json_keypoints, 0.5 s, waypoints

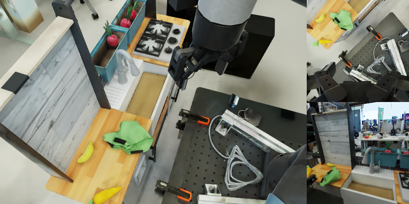R 332 -1 878, 3 0 -100, -66 -75 -2, 85. Camera 314 304 1227, 20 -51 -83, -93 -37 0
{"arm": {"points": [328.5, -1.0, 998.0, 367.2, 38.7, 879.3, 297.5, -39.9, 876.8]}}

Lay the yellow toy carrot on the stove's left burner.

{"arm": {"points": [401.9, 6.3, 948.0, 427.5, 54.1, 828.8, 382.0, -40.6, 827.3]}}
